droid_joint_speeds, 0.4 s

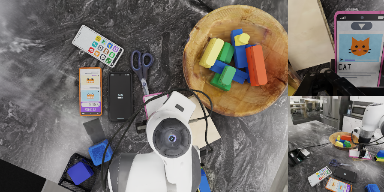R joints 22 -15 -5 -138 -2 124 -6, 433 133 130, -1 -1 -100, -41 91 0, 76. Camera 499 204 972, -1 -1 -100, 25 -97 0

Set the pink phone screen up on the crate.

[-0.08, -0.10, -0.17, -0.05, -0.07, -0.04, -0.51, 0.59]
